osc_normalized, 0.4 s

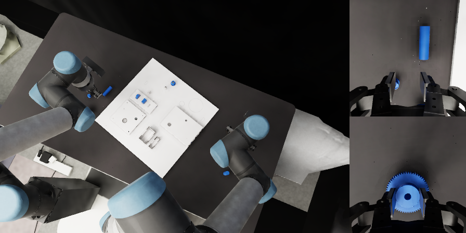R 521 -400 48, 0 0 -100, -30 -95 0, 30. L 485 233 54, 0 0 -100, -29 -96 0, 33. Camera 269 -231 1130, 22 9 -97, 39 -92 0

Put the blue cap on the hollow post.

[0.000, 0.000, 0.000, 0.000, 0.000, 0.000, 1.00, 0.003, -0.009, 0.000, 0.000, 0.000, 0.000, 0.22]
